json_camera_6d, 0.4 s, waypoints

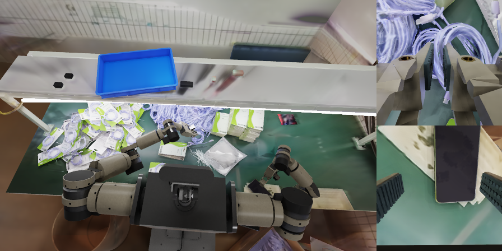R 467 339 1158, -1 70 71, -76 46 -46, 76. L 52 54 1310, 53 22 82, 41 79 -47, 9. Camera 1242, 2 -50 -87
{"right": {"position": [0.467, 0.339, 1.158], "rotation": [0.648, 0.544, -0.532, -0.761, 0.455, -0.462], "gripper": 0.076}, "left": {"position": [0.052, 0.054, 1.310], "rotation": [0.745, -0.580, -0.329, 0.405, 0.785, -0.468], "gripper": 0.009}}

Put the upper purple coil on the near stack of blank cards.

{"right": {"position": [0.467, 0.339, 1.158], "rotation": [0.649, 0.543, -0.533, -0.761, 0.456, -0.462], "gripper": 0.076}, "left": {"position": [-0.083, 0.078, 1.292], "rotation": [0.770, -0.538, -0.342, 0.241, 0.743, -0.625], "gripper": 0.000}}
